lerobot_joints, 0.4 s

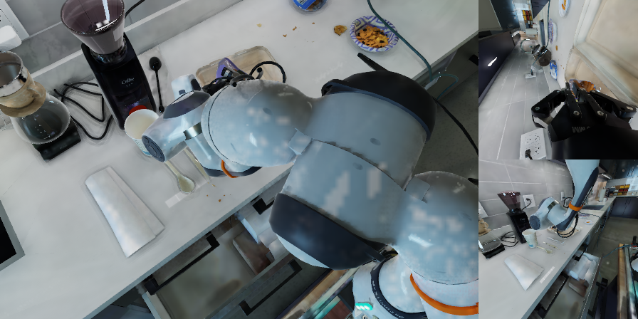R joints 46 33 -33 -115 -69 118 54, 624 -64 104, 29 -91 -30, -1 31 -95, 11. Camera 149 327 836, 34 -29 -89, -63 -77 0
{"j1.pos": 45.7, "j2.pos": 32.6, "j3.pos": -33.1, "j4.pos": -115.4, "j5.pos": -69.0, "j6.pos": 117.5, "j7.pos": 53.7, "grip.pos": 13}

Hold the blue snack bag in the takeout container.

{"j1.pos": 45.4, "j2.pos": 33.7, "j3.pos": -33.1, "j4.pos": -114.9, "j5.pos": -70.0, "j6.pos": 117.2, "j7.pos": 51.6, "grip.pos": 0}
